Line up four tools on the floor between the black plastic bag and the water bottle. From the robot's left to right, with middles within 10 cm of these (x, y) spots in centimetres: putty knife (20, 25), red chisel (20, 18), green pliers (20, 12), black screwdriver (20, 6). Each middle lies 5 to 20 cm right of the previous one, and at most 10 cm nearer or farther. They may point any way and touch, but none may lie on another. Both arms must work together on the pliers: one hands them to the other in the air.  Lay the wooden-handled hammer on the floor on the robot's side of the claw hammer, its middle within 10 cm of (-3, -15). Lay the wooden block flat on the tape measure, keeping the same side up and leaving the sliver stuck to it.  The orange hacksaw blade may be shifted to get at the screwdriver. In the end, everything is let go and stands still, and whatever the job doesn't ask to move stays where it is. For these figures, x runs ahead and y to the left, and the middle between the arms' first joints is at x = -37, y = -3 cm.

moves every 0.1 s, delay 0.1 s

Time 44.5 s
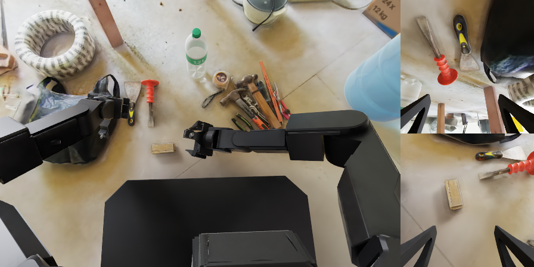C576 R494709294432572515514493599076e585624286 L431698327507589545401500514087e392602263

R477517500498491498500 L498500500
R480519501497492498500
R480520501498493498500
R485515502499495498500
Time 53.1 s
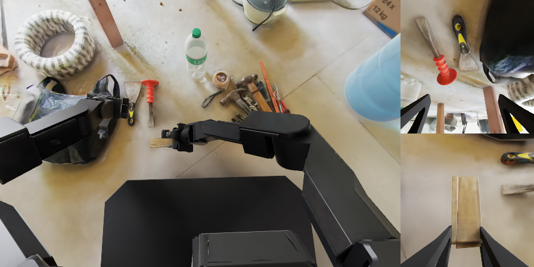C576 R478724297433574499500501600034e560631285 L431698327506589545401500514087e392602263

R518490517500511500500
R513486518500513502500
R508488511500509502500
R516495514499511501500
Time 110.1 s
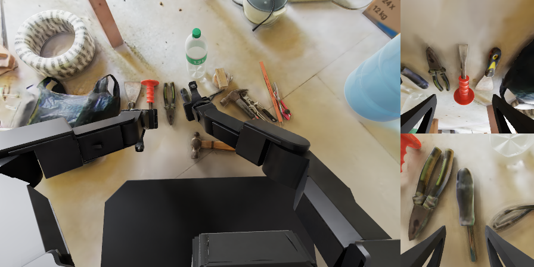C576 R500724335474584547593509536051e564640277 L454706315497594535400498497071e406615270

R531462481501497498500
R527463477500497499500
R528464477500497499500
R516478486501497499500
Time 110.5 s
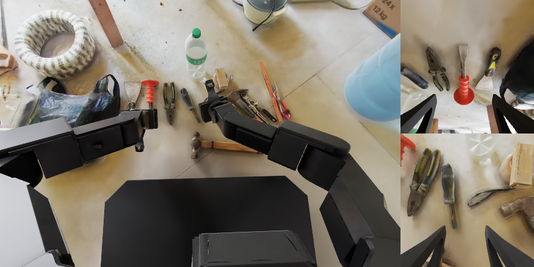C576 R515710329477585547594506535051e585637275 L454706315497594535400498497071e406615270

R504491494501497500500
R496498498
R497499499
R498500499
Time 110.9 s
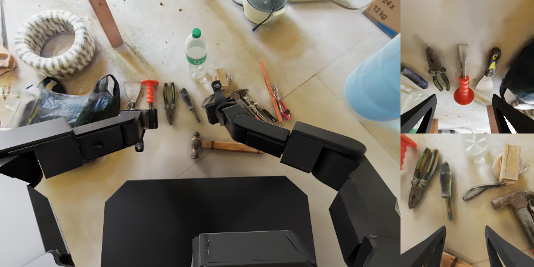C576 R519706327477585547593506536051e592635274 L454706315497594535400498497071e406615270

hold
hold
hold
R498499501
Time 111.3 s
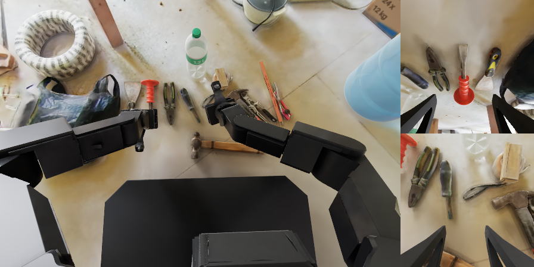C576 R519707326477585547593505537051e592635274 L454706315497594535400498497071e406615270

R498499501
R499499501
hold
hold
hold
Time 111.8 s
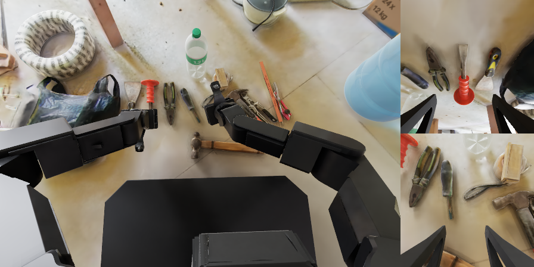C576 R518706326477585547593505537051e591636274 L454706315497594535400498497071e406615270

hold
hold
hold
hold
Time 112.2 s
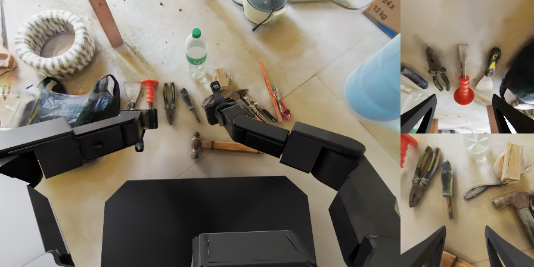C576 R518706326477585547593505537051e591636274 L454706315497594535400498497071e406615270

hold
hold
hold
hold
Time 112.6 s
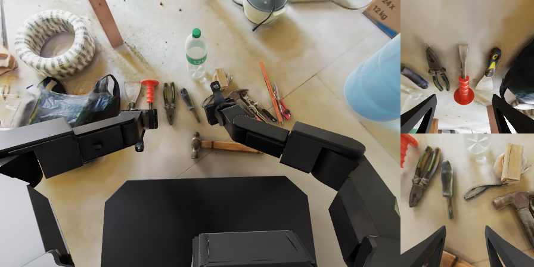C576 R518706326477585547593505537051e591636274 L454706315497594535400498497071e406615270

hold
hold
hold
hold
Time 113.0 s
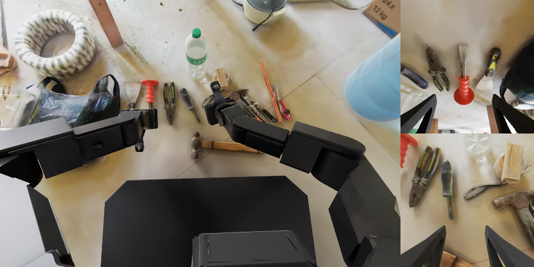C576 R518706326477585547593505537051e591636274 L454706315497594535400498497071e406615270

done
